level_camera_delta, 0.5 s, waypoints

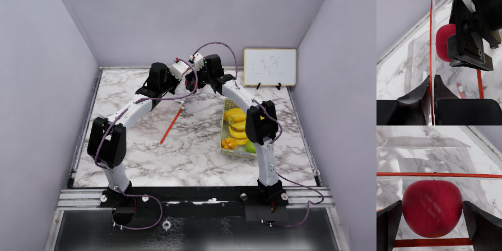R 33 806 706, -64 51 58, 66 -3 75, 87. L -41 742 650, 54 37 76, 73 24 -64, 2. Camera 951, 1 87 49, 100 -1 0

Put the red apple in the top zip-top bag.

R518457476498500498479 L500500500500500500498
